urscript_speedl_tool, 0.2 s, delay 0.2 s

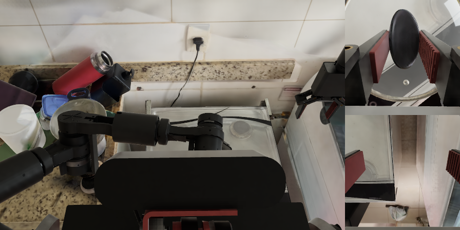R 432 780 612, -3 100 3, 100 3 -1, 86. L 133 908 496, 15 97 19, 75 1 -67, 33. Camera 941, -1 78 63, 100 2 0

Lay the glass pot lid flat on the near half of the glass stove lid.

speedl(in_tool([0.000, 0.000, 0.000, 0.00, 0.00, 0.00]), a=5) # right
rq_move(0) # right
speedl(in_tool([-0.019, 0.003, 0.052, 0.00, -0.01, 0.01]), a=5) # left
rq_move(255) # left
